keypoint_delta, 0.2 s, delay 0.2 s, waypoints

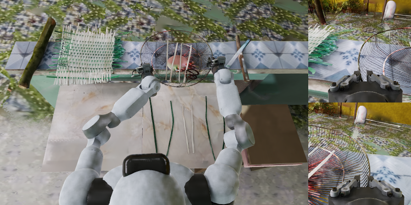R 381 1060 839, 0 50 87, 99 -10 6, 15. L -63 1041 774, -17 50 85, 98 -1 20, 14. Camera 1223, 1 90 43, 100 -1 0

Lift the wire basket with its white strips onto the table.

R501488500516498501486501499 L510488502485497497513497503
